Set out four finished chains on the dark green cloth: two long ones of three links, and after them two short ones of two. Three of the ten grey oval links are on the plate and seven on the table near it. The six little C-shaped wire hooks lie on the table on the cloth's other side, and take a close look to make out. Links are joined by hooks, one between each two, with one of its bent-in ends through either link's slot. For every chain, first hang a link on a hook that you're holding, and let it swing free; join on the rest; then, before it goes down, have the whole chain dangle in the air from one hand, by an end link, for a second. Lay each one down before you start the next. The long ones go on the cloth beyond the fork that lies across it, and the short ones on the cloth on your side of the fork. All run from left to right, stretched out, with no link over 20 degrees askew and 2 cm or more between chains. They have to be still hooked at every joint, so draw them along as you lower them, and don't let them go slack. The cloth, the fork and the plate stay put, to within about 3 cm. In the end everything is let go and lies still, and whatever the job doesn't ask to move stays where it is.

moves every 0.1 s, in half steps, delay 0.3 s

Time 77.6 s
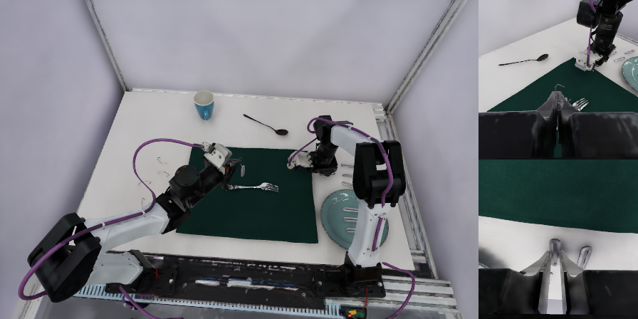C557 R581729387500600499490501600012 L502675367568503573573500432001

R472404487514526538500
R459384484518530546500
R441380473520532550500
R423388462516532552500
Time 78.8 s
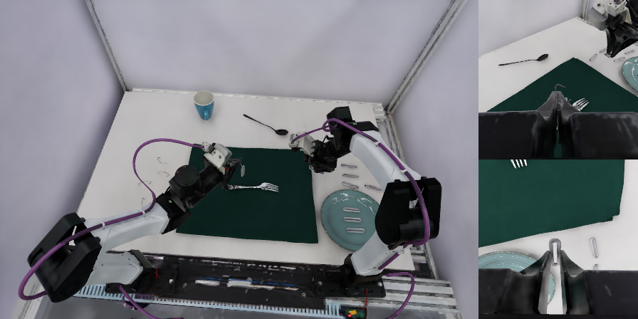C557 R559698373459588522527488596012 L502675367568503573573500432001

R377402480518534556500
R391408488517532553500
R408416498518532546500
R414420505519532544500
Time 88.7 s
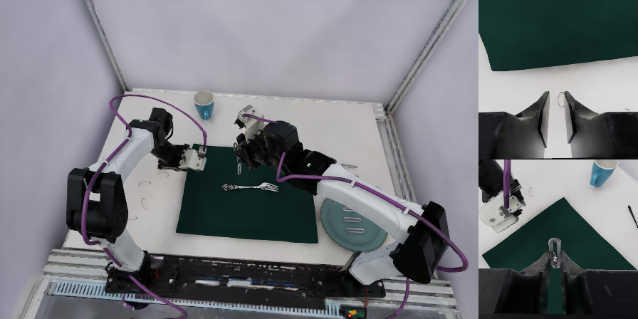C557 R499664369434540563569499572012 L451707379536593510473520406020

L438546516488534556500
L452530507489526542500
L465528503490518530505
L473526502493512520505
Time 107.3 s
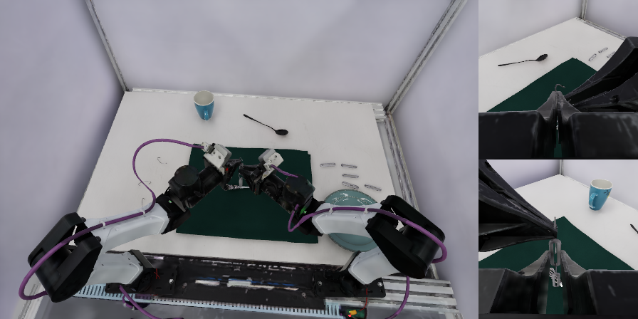C557 R503683365428500569569499572020 L502675367569503572572500431001

R505518496
R501508498
R508506493
R515506486
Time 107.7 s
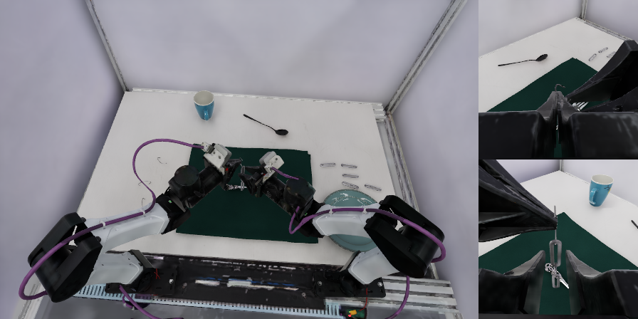C557 R504686364428502569569499572028 L502675367569503572572500431001

R528506476494496485500
R537496471489492474500
R550492470485486464500
R560508470479484454500
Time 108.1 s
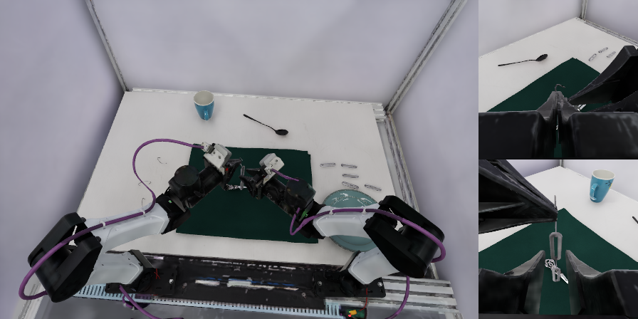C557 R505688363428504569569499573028 L502675367569503572572500431001

R568532473474482445500
R571548469469480441500
R582556464467478440500
R590554460469476441500
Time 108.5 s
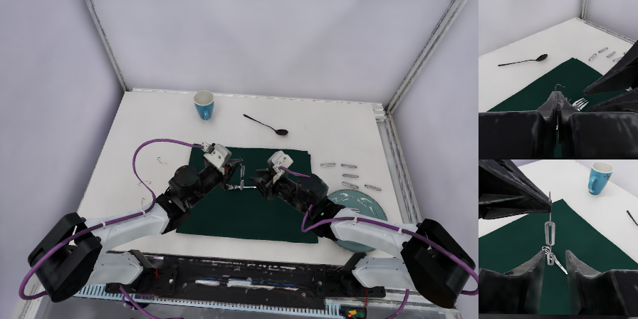C557 R514684360426517565565494576028 L502675367569503572572500431001

R565540464475480456500
R566536462476478459500
R569532462477476460500
R563520470483480467500
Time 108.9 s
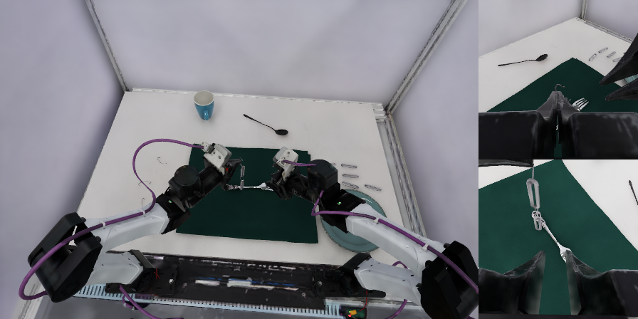C557 R525689359429540558560489580028 L502675367569503572572500431001

R572518474484480465500
R573522467482478464500
R567518471483480467500
R575524471481480466500
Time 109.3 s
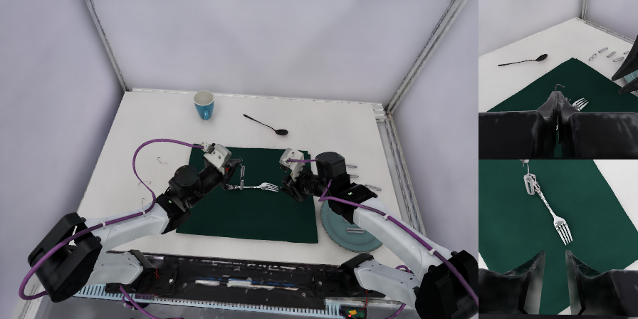C557 R536694357435557550553487584028 L502675367569503572572500431001

R575528467477476465500
R569524469479478469500
R575524471480478467500
R576524470478476466500
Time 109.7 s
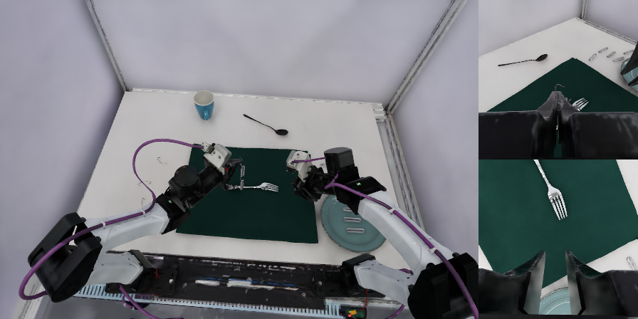C557 R546697355442570542546485587028 L502675367569503572572500431001

R569520472480478470500
R575522474478480466500
R582526472478478463500
R572520474481480466500
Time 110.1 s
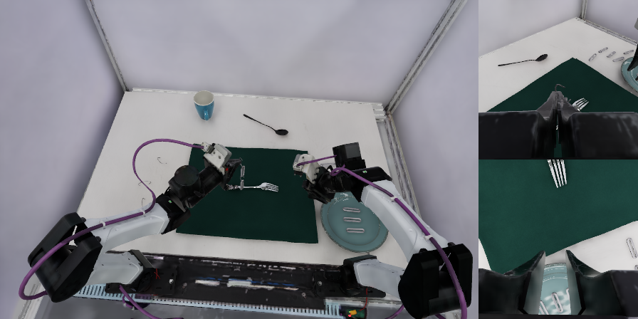C557 R559702355452582531538487592028 L502675367569503572572500431001

R578524476479480464500
R582524474477480460500
R568516479480482467500
R574520478478482463500
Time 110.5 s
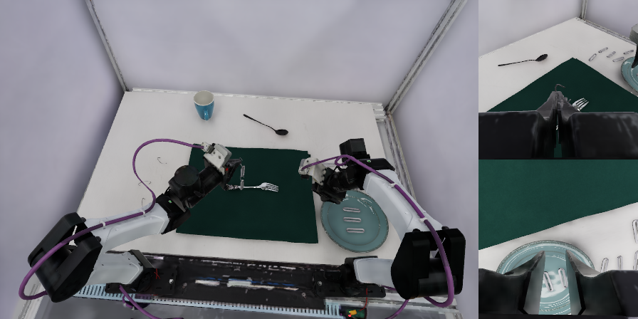C557 R568706354462589523530489595028 L502675367569503572572500431001

R577522478476480459500
R584528478473480452500
R581530479473480452500
R563518480478484463500
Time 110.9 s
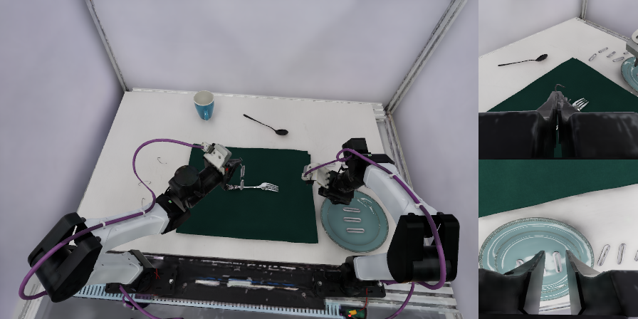C557 R578711353475596514522492597028 L502675367569503572572500431001

R552514481482488474505
R543514483488492483505
R536518485490494487500
R530520483490494490500
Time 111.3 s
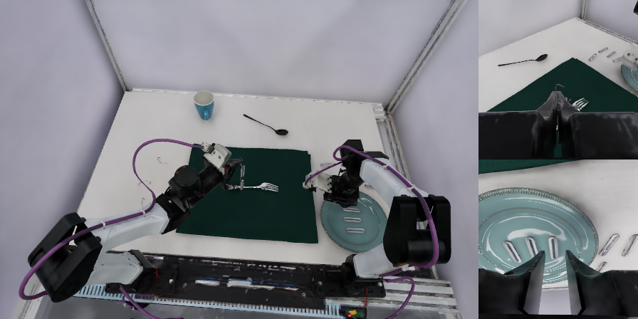C557 R588717352494600504514497599029 L502675367569503572572500431001

R523522480488494493500
R520520480489494494500
R518518479489496494500
R517516478488496496500
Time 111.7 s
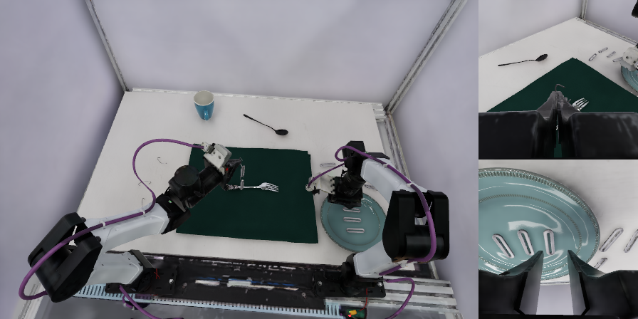C557 R592720353498600503512497599032 L502675367569503572572500431001

R517516478488496496500
R514514478488496496500
R511510476490496497500
R505504476490496497500
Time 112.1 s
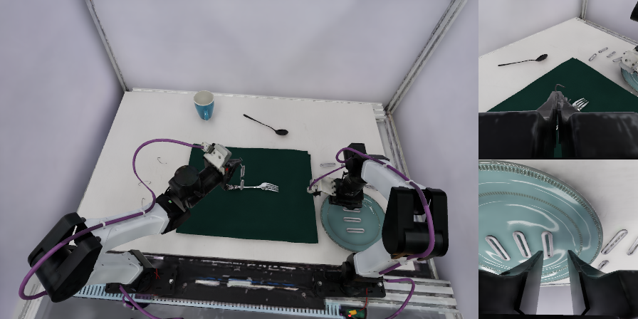C557 R594722354499600503512497599032 L502675367569503572572500431001

R505502476488496499500
R504500475488498499500
R504500475488498499500
R504500475488498499500
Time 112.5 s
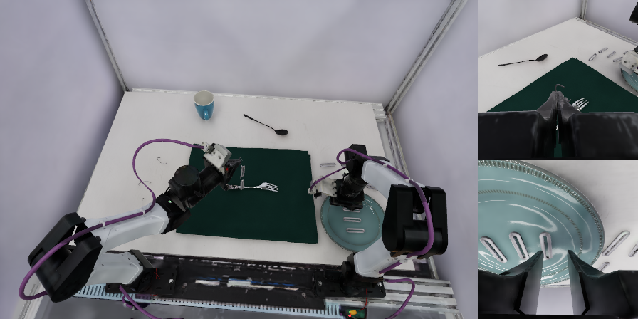C557 R595723354499600503511497599032 L502675367569503572572500431001

R502500477488498499500
R502500481491500498500
R501500488
R501500496
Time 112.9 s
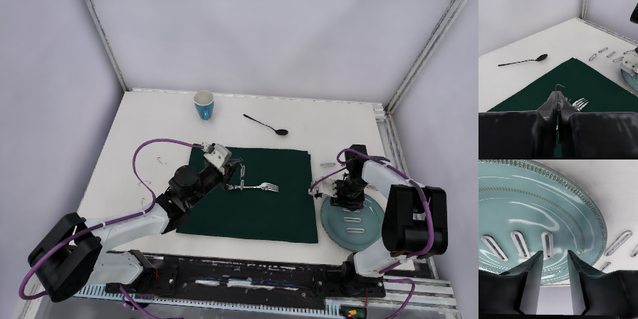C557 R595723353499600502510499599032 L502675367569503572572500431001

hold
hold
R499500504
R499500504
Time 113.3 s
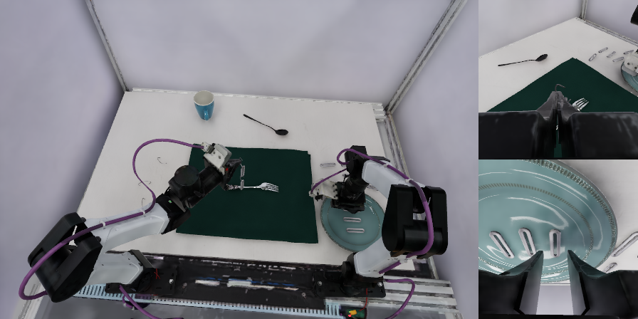C557 R596723351500600498510502599032 L502675367569503572572500431001

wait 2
R499506502
R498512499
R498514499500502500500
R497518500
R499520504
R498518506
R498518506
R500512507
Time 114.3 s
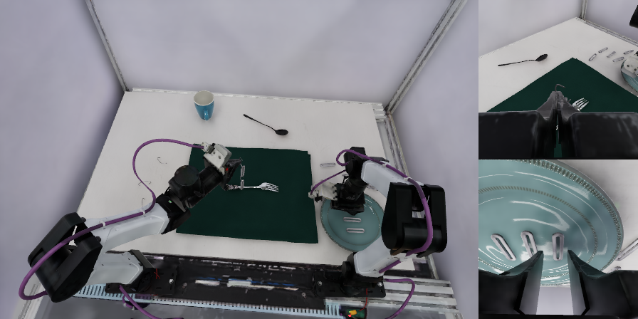C557 R596725350500600496510504599032 L502675367569503572572500431001

R500508507
R500504507
R500504507
R498506506
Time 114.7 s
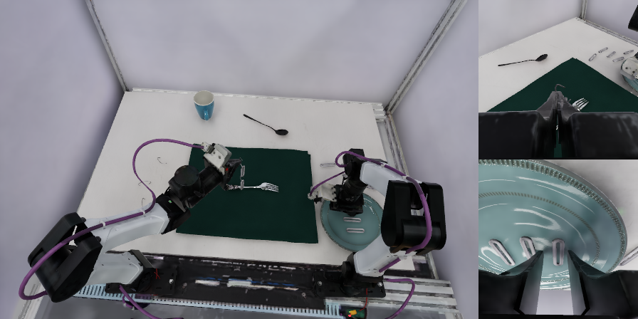C557 R596727349500600496510504599032 L502675367569503572572500431001

R498506506
R499504504
R499504504
R498504503503500500494
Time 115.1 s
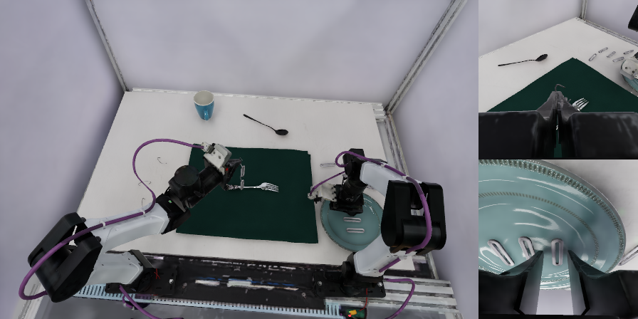C557 R596727350500600497511503599032 L502675367569503572572500431001

R498504503503500500494
R498504503502500501488
R498504499502500501488
R498504496499500502488
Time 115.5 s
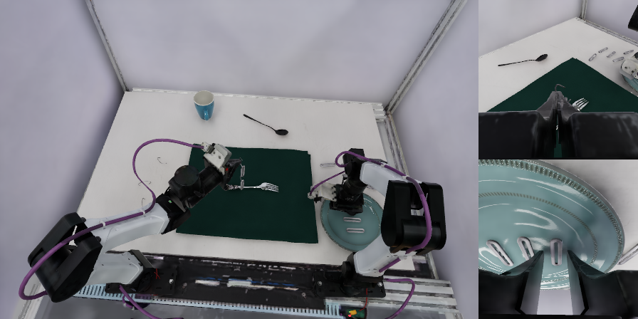C557 R596727350500600498511502599029 L502675367569503572572500431001

R497504490497500500490
R497504488494500501492
R498504486494500501493
R498504486494500501495
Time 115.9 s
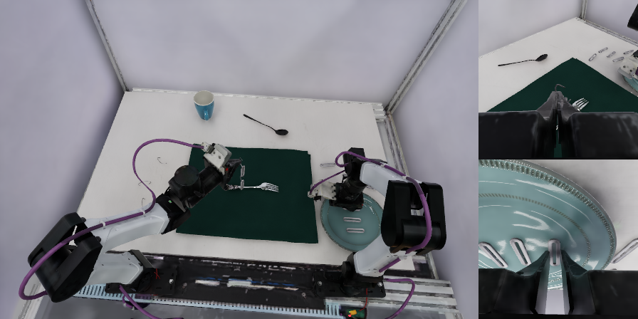C557 R596727352501600501511499599013 L502675367569503572572500431001

R499504484494500501495
R498494486494500501504
R498484486
R498464486
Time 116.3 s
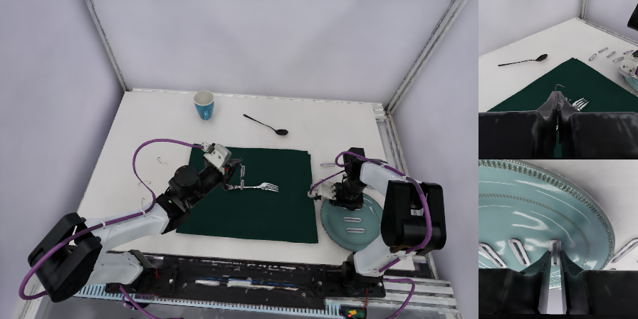C557 R596727352501600501511499599012 L502675367569503572572500431001

R498444489
R491420496505506514500
R483400512518514526500
R464392518524520538500
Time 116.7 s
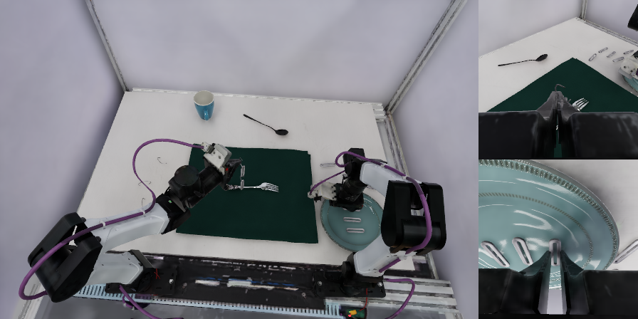C557 R596726349501600496511503599012 L502675367569503572572500431001

R446392515526524545500
R420396510524522548500
R403396509524522551500
R386392512524524551500
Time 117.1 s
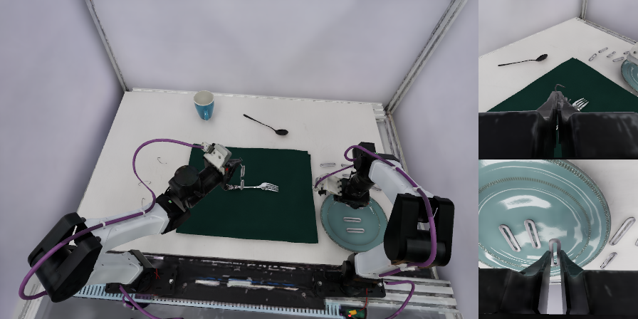C557 R594714350489599505519497598012 L502675367569503572572500431001

R372390516526524552500
R361390518525524554500
R358390518525526554500
R370398522523526550500
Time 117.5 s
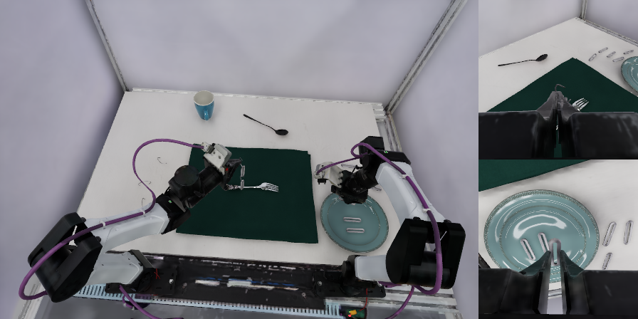C557 R583704350473595514529494595012 L502675367569503572572500431001

R380404530526524545500
R392408536526524542500
R422422536523518532500
R423422539525516534500
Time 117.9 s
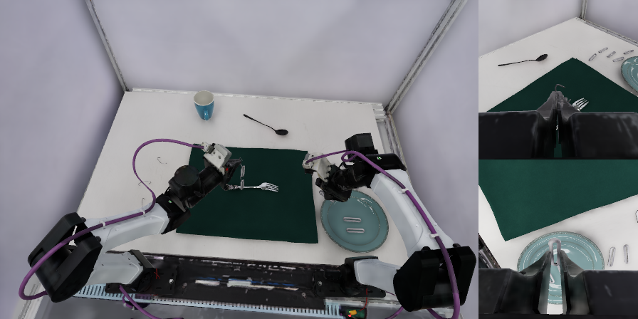C557 R563693348456587524540495591012 L502675367569503572572500431001

R418420538527516533500
R404412540531516536500
R422420536528512529500
R427422540527516531500
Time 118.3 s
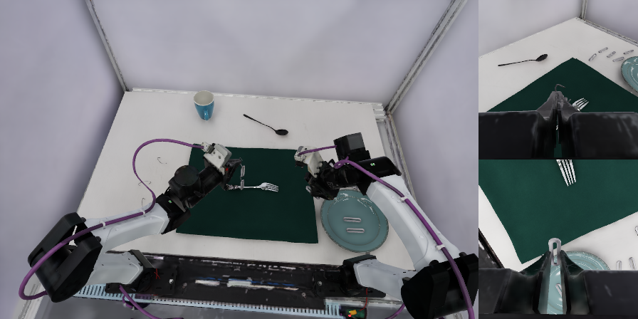C557 R552689350450581531549497587012 L502675367569503572572500431001

R425424543529520532500
R409416544531520536500
R424424538530516530500
R426424542529520532500
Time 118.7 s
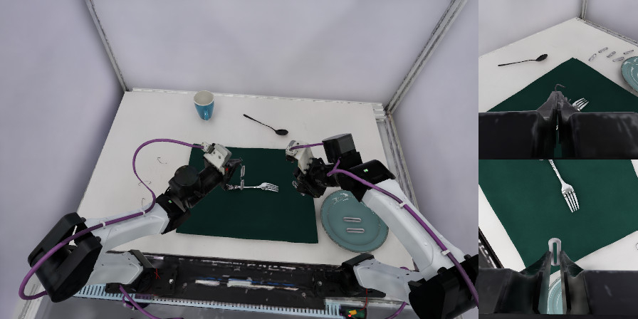C557 R543684351444574537552497585012 L502675367569503572572500431001

R425422546529522535500
R412420546531522539500
R401418548532522544500
R403418552533524545500
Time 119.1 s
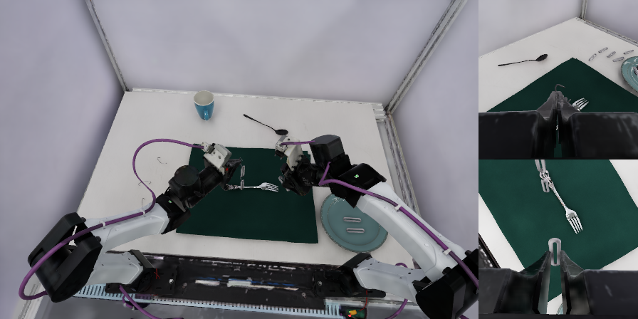C557 R532680352440567544557497582012 L502675367569503572572500431001

R415420553532524544500
R423418555528520536500
R436420555524516531500
R443422552522512524500
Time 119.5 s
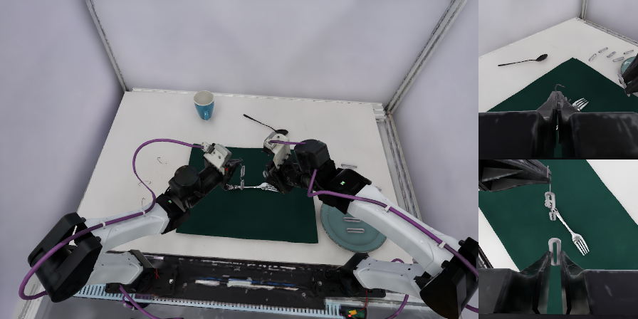C557 R518677355436555554564499577012 L502675367569503572572500431001

R447414547522508524500
R450402543525506524500
R457404537523504522500
R459410534522504521500
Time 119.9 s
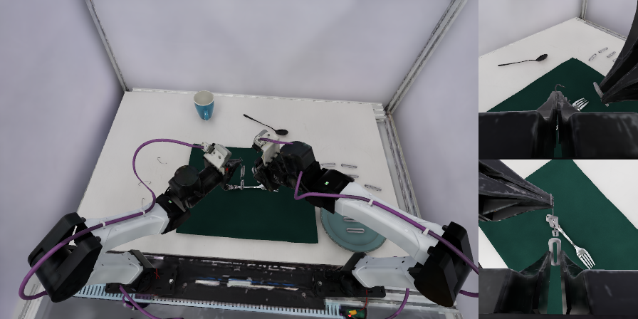C557 R513678358437553557567500574012 L502675367569503572572500431001

R461416531520504520500
R461418531520502520500
R463418529520502520500
R467416527520502520500
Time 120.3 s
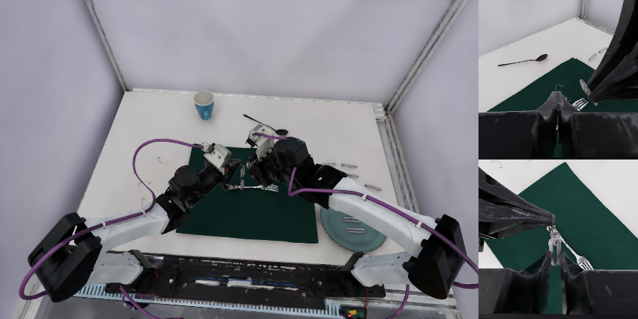C557 R509676361437551559568500573012 L502675367569503572572500431001

R471418525520502520500
R473418522520502520500
R476420522520502520500
R476420522520502520500
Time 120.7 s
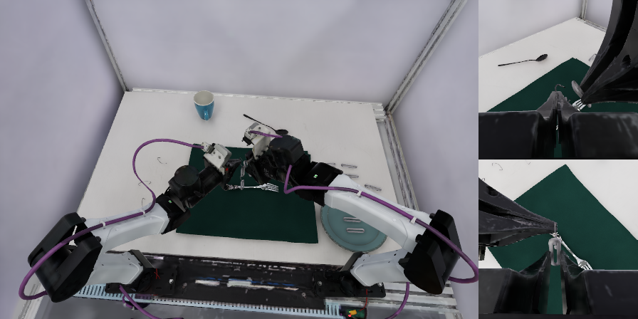C557 R507676362437551559568500573012 L502675367569503572572500431001

R476422522520502520500
R478428519518502519500
R485448514515502514500
R494472508508500509500
